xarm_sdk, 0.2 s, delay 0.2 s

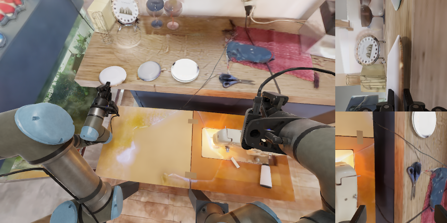R 405 -332 435, 58 -1 -82, 82 0 58, 87. L 628 310 189, 99 0 -15, -15 -1 -99, 15. Camera 235 -103 843, 36 8 -93, 10 -99 -5
right.set_servo_cartesian([405.3, -331.8, 434.6, 144.7, 0.2, 89.6])
right.set_gripper_position(847)
left.set_servo_cartesian([627.9, 310.4, 189.2, -98.4, -0.4, -90.0])
left.set_gripper_position(142)

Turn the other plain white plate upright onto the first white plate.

right.set_servo_cartesian([405.5, -331.8, 434.8, 144.8, 0.2, 89.6])
right.set_gripper_position(850)
left.set_servo_cartesian([627.2, 298.9, 262.1, -100.2, -4.9, -89.2])
left.set_gripper_position(0)
